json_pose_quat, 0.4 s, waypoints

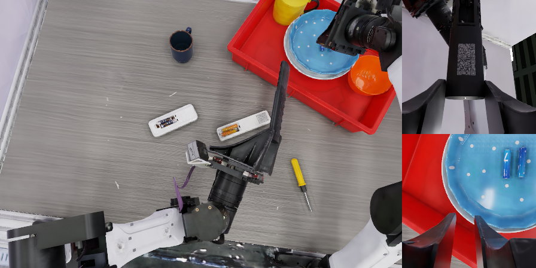R 540 -248 168, 63 19 -75, 1 -97 -24, 20. L 268 -110 255, 96 -25 15, 1 52 86, 40. Camera 145 1 756, 22 2 -98, 13 -99 0
{"right": {"position": [0.540, -0.248, 0.168], "rotation": [0.115, -0.935, 0.035, -0.333], "gripper": 0.020}, "left": {"position": [0.268, -0.110, 0.255], "rotation": [0.699, 0.396, 0.520, 0.290], "gripper": 0.040}}

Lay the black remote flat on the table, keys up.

{"right": {"position": [0.405, -0.201, 0.267], "rotation": [0.354, -0.876, 0.116, -0.305], "gripper": 0.067}, "left": {"position": [0.268, -0.109, 0.257], "rotation": [0.700, 0.395, 0.520, 0.290], "gripper": 0.026}}
